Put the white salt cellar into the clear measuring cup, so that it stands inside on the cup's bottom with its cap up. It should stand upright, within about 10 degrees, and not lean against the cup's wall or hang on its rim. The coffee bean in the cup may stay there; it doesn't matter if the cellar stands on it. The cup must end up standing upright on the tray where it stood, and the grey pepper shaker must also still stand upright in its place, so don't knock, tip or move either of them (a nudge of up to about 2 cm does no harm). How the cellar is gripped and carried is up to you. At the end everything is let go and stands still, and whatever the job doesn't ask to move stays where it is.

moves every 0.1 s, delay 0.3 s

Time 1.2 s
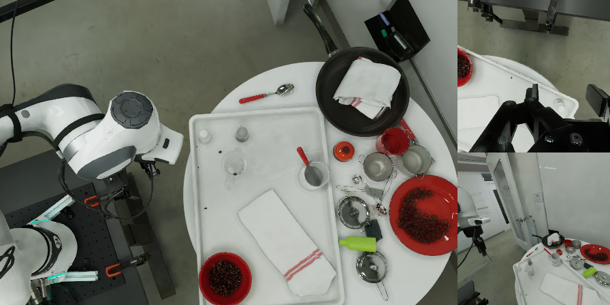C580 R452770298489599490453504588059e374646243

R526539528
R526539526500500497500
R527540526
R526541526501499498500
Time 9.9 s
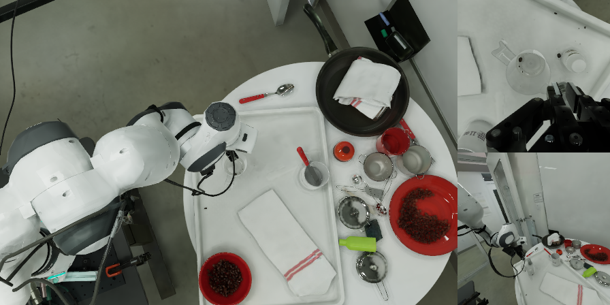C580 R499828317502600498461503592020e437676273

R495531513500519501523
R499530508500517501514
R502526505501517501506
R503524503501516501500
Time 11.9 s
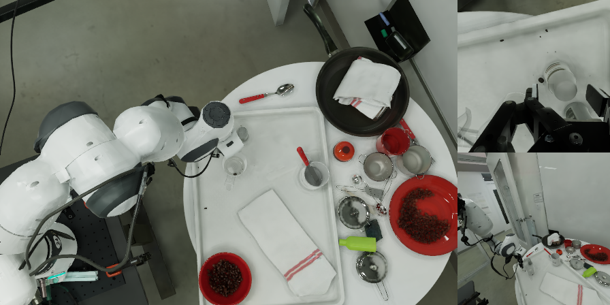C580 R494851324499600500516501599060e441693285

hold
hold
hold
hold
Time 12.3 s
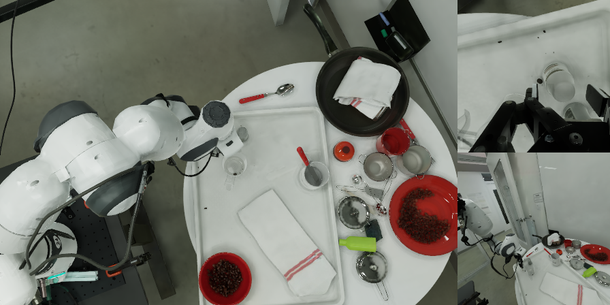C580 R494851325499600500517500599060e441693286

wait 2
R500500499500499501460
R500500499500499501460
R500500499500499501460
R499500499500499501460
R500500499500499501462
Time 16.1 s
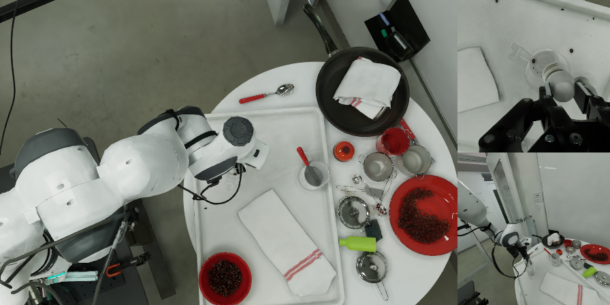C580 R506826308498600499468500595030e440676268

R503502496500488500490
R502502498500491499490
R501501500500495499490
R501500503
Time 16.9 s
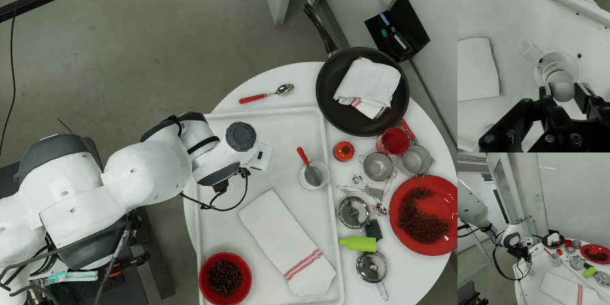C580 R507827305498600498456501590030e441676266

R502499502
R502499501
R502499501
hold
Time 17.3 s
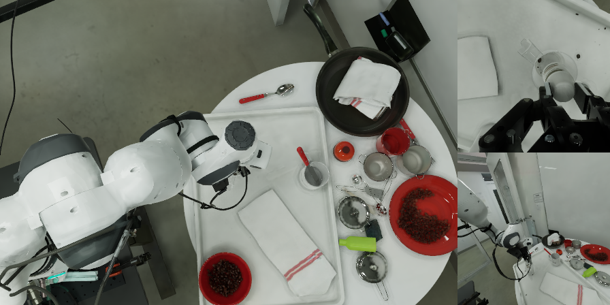C580 R507827306498600498455501589030e441676266

hold
hold
hold
hold
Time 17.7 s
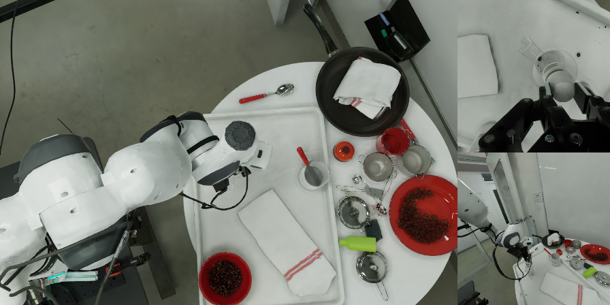C580 R507827306499600499455501589030e441676266

hold
hold
R501507500
R502514501
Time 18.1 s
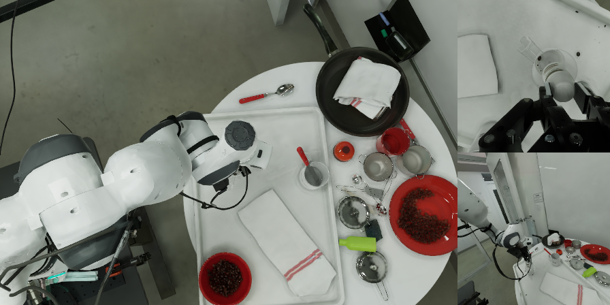C580 R507827306499600499455501589030e441677266

R502524501
R502531501
R503537500
R504539500
R506529499
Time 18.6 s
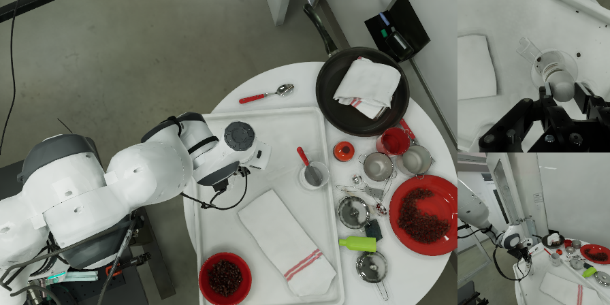C580 R507832306499600499455500589030e443680266

R507526499
R507523499
R506520498
R506519498
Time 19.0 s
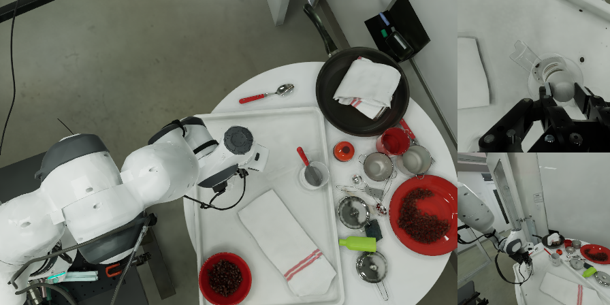C580 R506840307498600500455499590030e447686268

R505518498
R505516498
R505513498
R505513498
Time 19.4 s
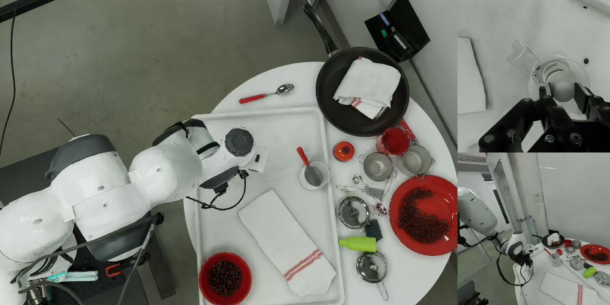C580 R506845307498600501456499590030e448689268

R505512498
R505512498
R504510497
R504509497
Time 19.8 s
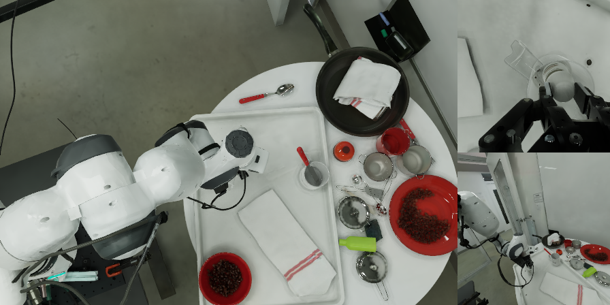C580 R507848307498600501456498590030e450692269

R504507497
R504505497
R504504497
R504503497
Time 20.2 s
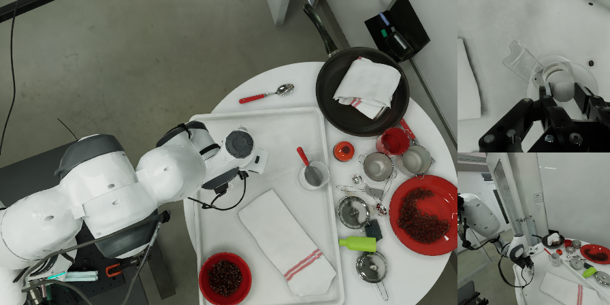C580 R507849307498600501456498590030e450693269

R503503498
R502502499
hold
hold
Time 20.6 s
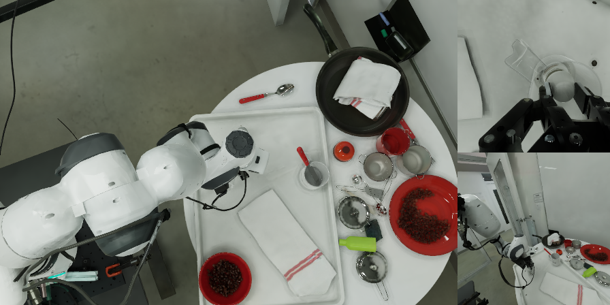C580 R507850306499600499455500589030e450694270

hold
R500501499500500501514
R500501499500500501506
R499501499500500501506
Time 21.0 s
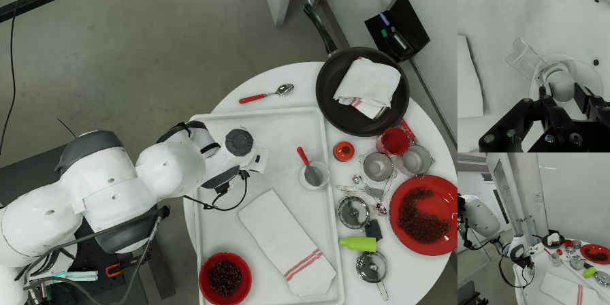C580 R508850306499600499455501589030e450694271

hold
hold
R500498501
R500498501
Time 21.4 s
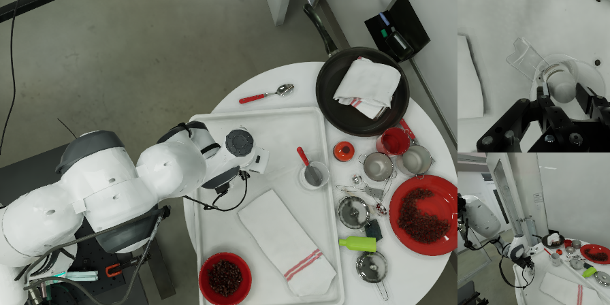C580 R508851306499600498455501589036e450694271

R499498500
R498499500
R498499500
R497495500
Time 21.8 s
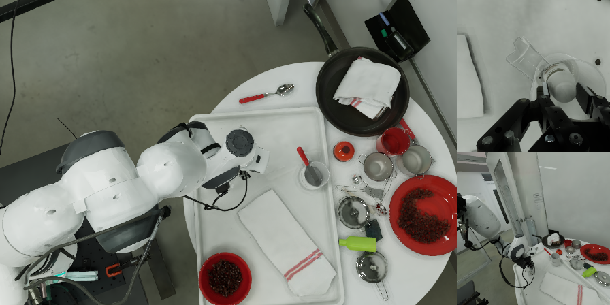C580 R508851306499600499455501589036e450694271

R497490500
R497481500
R496473499
R493459498
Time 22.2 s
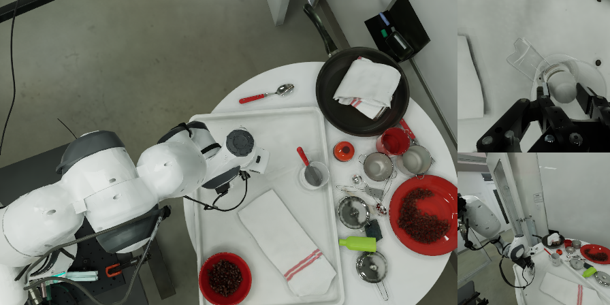C580 R508851306499600498455501589036e450694271

R488448496
R483440494
R479435492
R480450492
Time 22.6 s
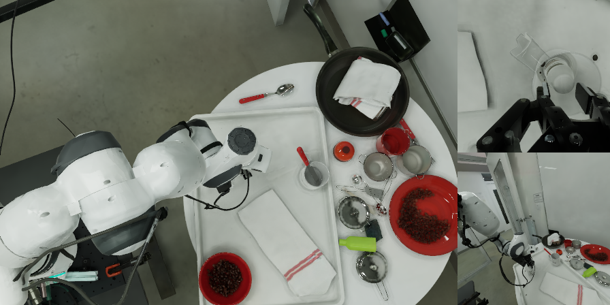C580 R509844306499600498455501589036e447689269

R482467493
R485484495
R487494497
R491498499
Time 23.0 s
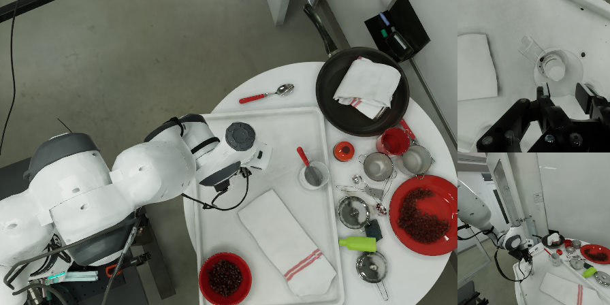C580 R507829305500600498455502589036e442679267

R497498501
R501497502
R504498502
R504499501
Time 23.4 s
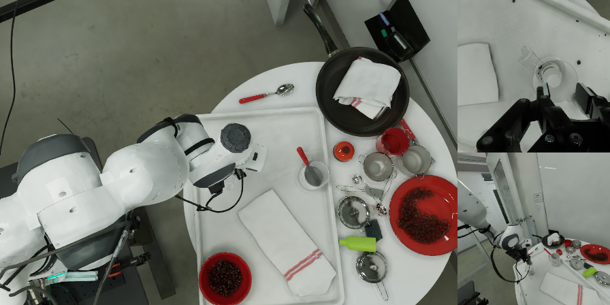C580 R503828304498600498455501589036e440676266

R503500501
R502501501
R502501501
R501501501
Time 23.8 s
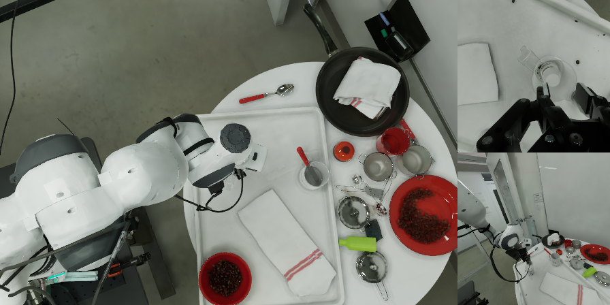C580 R504827304498600498455501589036e440675265

hold
hold
hold
hold
hold
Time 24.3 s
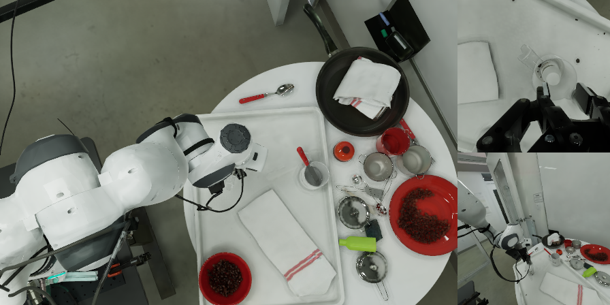C580 R504827304499600499455501589036e440675265

hold
hold
hold
hold
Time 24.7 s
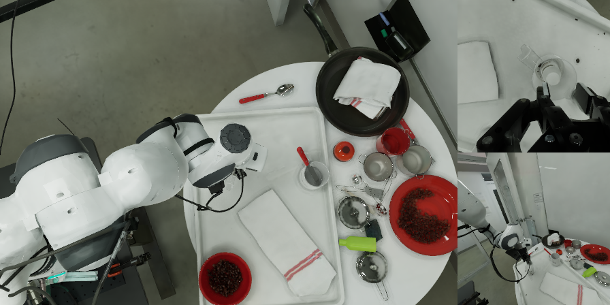C580 R504827304499600499455501589036e440675265

hold
hold
hold
hold
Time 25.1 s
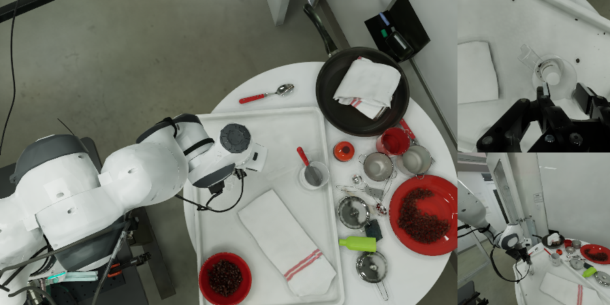C580 R504827304499600499455500589036e440675265

done
